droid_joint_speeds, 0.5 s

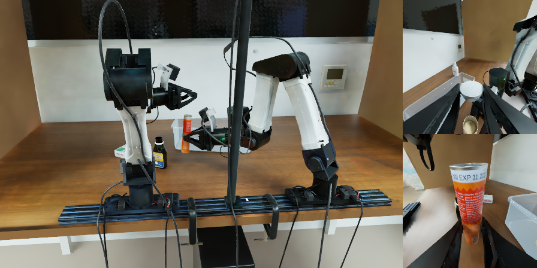R joints 44 115 32 74 -28 1, 262 119 107, 30 95 -12, 95 -31 -8, 29. L joints 3 64 26 34 72 7, 267 104 262, 36 -93 -2, -93 -36 -1, 33. Camera -704 150 511, 92 -8 -37, -8 -100 0

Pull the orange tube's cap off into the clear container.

[0.00, 0.01, 0.01, 0.00, 0.00, 0.00, 1.00, 0.00, -0.01, 0.00, -0.01, 0.00, 0.00, 1.00]
